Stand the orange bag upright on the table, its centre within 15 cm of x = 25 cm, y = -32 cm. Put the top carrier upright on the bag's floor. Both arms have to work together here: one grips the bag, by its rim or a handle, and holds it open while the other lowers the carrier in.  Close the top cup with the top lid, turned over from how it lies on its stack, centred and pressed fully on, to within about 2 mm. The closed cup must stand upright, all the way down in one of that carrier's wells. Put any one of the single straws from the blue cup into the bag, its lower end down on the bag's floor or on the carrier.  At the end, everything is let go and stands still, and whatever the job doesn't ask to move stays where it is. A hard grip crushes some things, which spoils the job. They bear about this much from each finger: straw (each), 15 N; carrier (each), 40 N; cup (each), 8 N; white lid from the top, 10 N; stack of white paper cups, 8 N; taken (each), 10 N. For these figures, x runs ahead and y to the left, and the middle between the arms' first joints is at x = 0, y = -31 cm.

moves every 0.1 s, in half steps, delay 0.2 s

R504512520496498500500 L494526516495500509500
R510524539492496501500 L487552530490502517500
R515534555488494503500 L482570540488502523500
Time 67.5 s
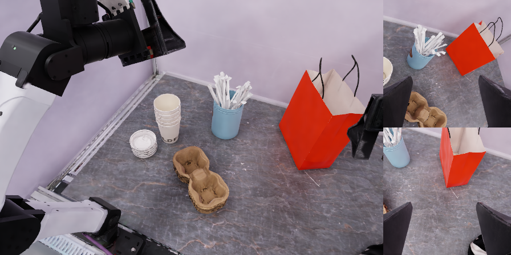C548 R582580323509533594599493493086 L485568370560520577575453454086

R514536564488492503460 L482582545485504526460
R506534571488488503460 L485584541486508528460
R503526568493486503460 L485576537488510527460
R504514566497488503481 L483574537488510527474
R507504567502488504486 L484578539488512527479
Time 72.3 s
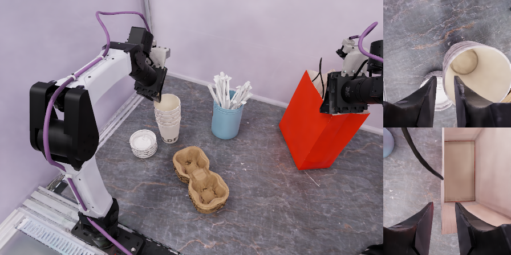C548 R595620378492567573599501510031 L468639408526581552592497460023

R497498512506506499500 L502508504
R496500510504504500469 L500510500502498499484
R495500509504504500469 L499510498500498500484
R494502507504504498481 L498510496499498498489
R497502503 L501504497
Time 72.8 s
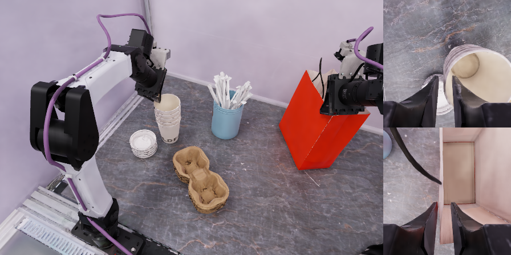C548 R595622379493566574600501509011 L469640409526580554592497460011

L500504496
L502502495
R501494497 L501482493
R500488496 L501462493
R500480496 L501432493
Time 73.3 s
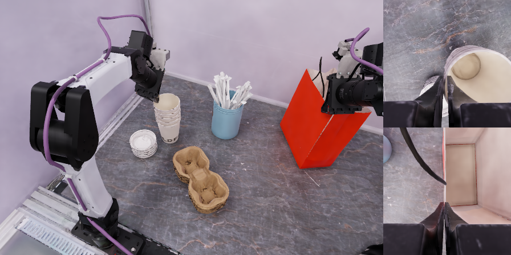C548 R595622380494565576600500508002 L468640410526580555592497460005

R500474496 L502404495
R501474497 L502408499
R499474498 L502414495
R500480496 L502432488492500501500
R498482496 L502434488490500502500
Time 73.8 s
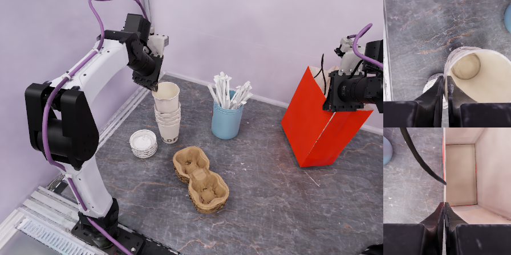C548 R595619380495564576600500507002 L468627410526578557592498460005

R498486496 L502450488492500501500
R498488496 L500458485492500501500
R500492496 L500466485492500501500
R501492497 L502464488494500501500
R499492498 L503464492
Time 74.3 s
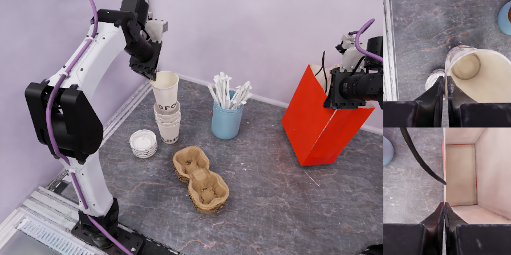C548 R595618380495565576600500507002 L468617410526579555592498460005

R501492497 L502468490
R499492498 L503472492
R501494497 L503474492
L504474494
L504472494
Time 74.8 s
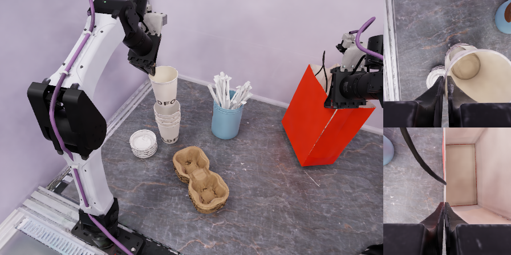C548 R595617380494565576600500507002 L468612410526580555592498460005

L504478494
L504484494
L503490492
L504492494
L505490496
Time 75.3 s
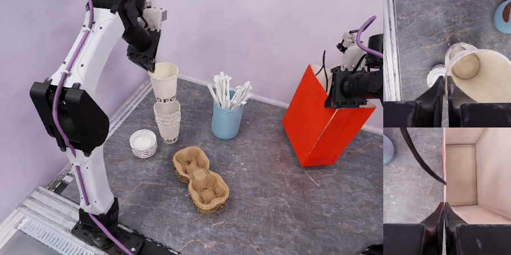C548 R595617380494566575600500507002 L468610410526580554592497460005

L504488498
L504490498
L502494499
hold
hold
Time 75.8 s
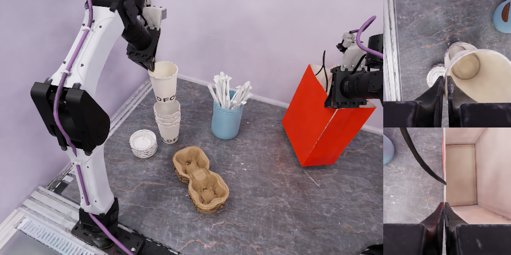C548 R595617380494566575600500507002 L468608409526580554592497461005

hold
hold
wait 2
R492500475500490500498 L518478486506506498500
R482500447500480500498 L533458471511512495500
R473500422500472500498 L548440456517518493500
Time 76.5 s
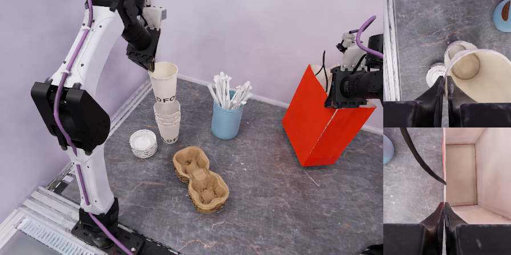C548 R595617380494566575600500508002 L468608409526580554592497461005

R474476433507474501498 L538442458515514494500
R471470427507472501498 L539428449518516492500
R473474427509470501498 L542424445519516490500
R471484412507466501498 L554422438521520489500
R477480431507472501498 L543436447518516490500
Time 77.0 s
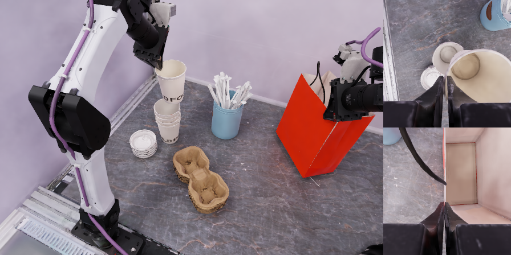C548 R591619369485568572598499521002 L475603405531577555589498454005

R474470435510470502498 L550450448516518491500
R470476430510468502498 L558464453514518492500
R466492410503464503498 L577476450512522493500
R472492425503472503498 L560484462510518493500
R472486423503470503498 L557496471509514496500
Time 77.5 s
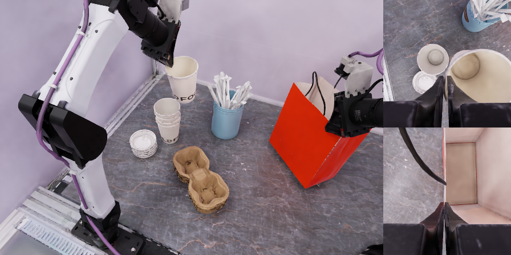C548 R587618357474567570593499536002 L486595396541572556582498443005

R467490418502468504498 L558504478509514496500
R465502402497464503498 L572510474509516496500
R469502417497472503498 L560504479511514495500
R468500414498470505498 L556506483511512495500
R465500413498468505498 L557510487511512495500
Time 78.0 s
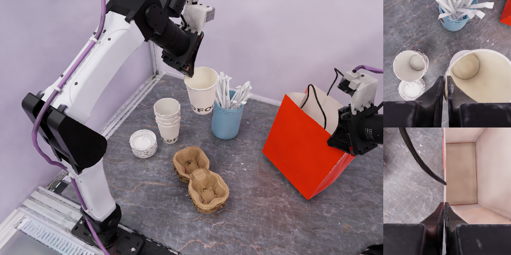C548 R583616345463565566586497551002 L500599389548572550574498432005

R463506398496464506498 L568518482511514495500
R469506416496470506498 L557510485509512496500
R464504411496468506498 L558514488508512494500
R462506410496466506498 L559520495507510495500
R458512396492464506498 L573536493506514498500
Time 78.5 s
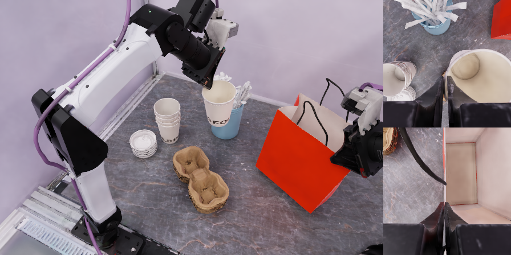C548 R579615333454565561577495564002 L512603384553572545566499425005

R465510413492470508498 L560536494504510498500
R462508412494470507498 L565544494503512501500
R460510411492468508498 L566548496503512501500
R455514400492466508498 L577552493503514501500
R461510414493472509498 L563544495502512499500
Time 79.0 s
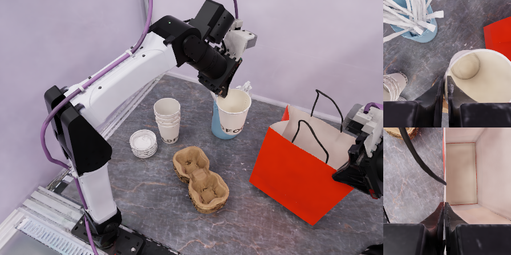C548 R575614321446565553565493575002 L522608381556572541560499420005

R461510419493474509498 L564546492503512501500
R460510421493476509498 L565546494502512499500
R457512418491474510498 L578548489502516499500
R461512429491478510498 L563542490502514499500
R457510429491478510498 L565542490502514499500
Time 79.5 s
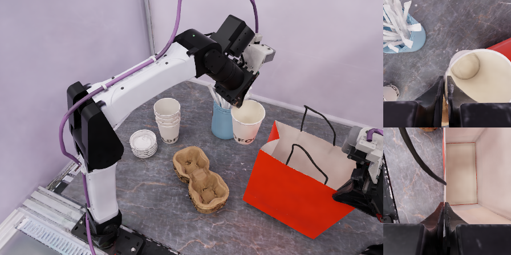C548 R570615310440566546554491584002 L534616379558573536553499415005

R454512428491476510498 L568536491504516498500
R449514420491474510498 L581538487503520497500
R456510432491478510498 L569528488503516497500
R456510432491476510498 L571526487503518497500
R456512432491474510498 L573522487504520494500
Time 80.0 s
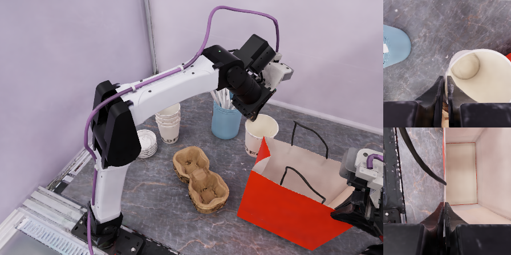C548 R566615301437566540545489589002 L545627376558576529546499411005

R451516425489472511498 L585522486503522492500
R457514434489478511498 L570520486504520494500
R463516444489476511498 L570528481502520495500
R469520452487472510498 L573528482502520495500
R470526456485468511498 L585528481501524493500
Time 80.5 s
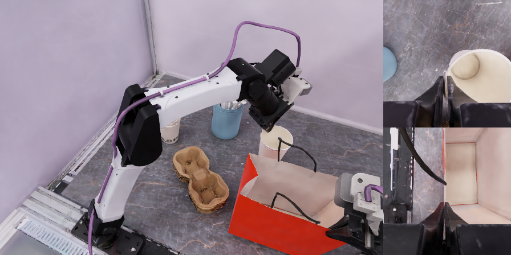C548 R561616293433566534533486593002 L557635373558578523538499408005

R470524461483472511498 L572520485501520493500
R474526470481478512498 L568532480501520497500
R477524477482484514498 L561536481499520498500
R480524483482488514498 L566534481499520498500
R481520480482490514498 L547532478498518501500
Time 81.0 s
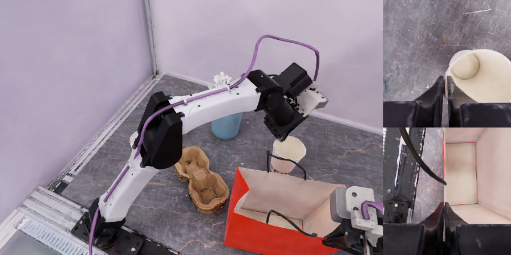C548 R559618290430567525522486597002 L569642371560578518530498405005

R481512480484492513498 L526540478496516506500
R482506477486494513498 L510538483496512506500
R481504476486496513498 L506532489498510505500
R483504475486498513498 L507530491497508503500
R483504475486498513498 L507528491497508503500
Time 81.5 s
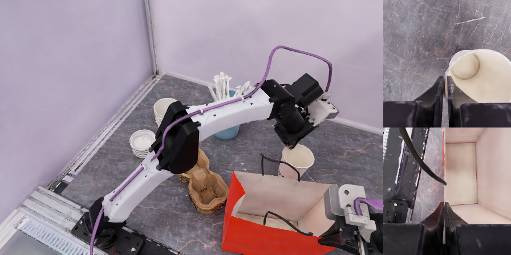C548 R559621292429567520518489598002 L577649369560579513525498403005

R485504476488498512498 L509526490497508503500
R488502481491498508498 L509522490498508501500
R493500488494500507498 L507518491500508500500
R495498493 L506516489499508498500
R498500496 L504520490499508498500
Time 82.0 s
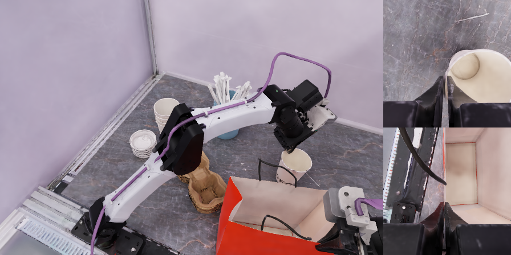C548 R557622289426565516517495598002 L577654369558581512524497403005

R499500498 L504518490499508498500
L507506491501508497500
L509496492502508495500
L508496492500508496500
L507496491500508496500
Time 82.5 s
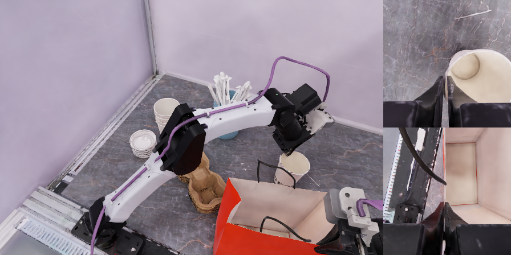C548 R556621288425564515517497598002 L577658369556582511524497403005

L507496491500506496500
L505498491500506496500
L503496492
L501496491
L501496491
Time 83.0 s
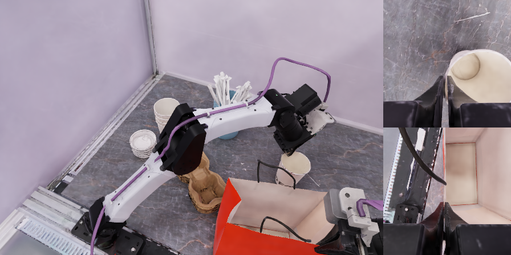C548 R556621288424564515517497598002 L578658369558581511523497403005

L499496494
L498496494
L498496494
L497496497
L497496497
